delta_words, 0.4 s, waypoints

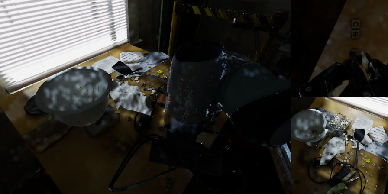R 92 453 233, 2 100 -1, -98 2 22, 17. Camera 542, 1 66 75, 100 -1 0

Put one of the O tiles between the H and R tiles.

R left 6 down 61 near 3 tipaway 1 cw 2 tipleft 1 close 17
